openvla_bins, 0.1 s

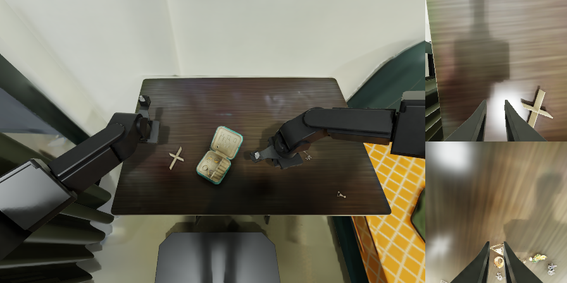R 210 68 623, 1 50 87, -24 -84 49, 16. L -208 -19 644, 2 14 99, 100 7 -3, 21. Base. Camera 637, 0 -50 -87

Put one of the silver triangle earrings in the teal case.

127 125 127 129 132 132 30 128 128 128 128 128 128 56 128 128 128
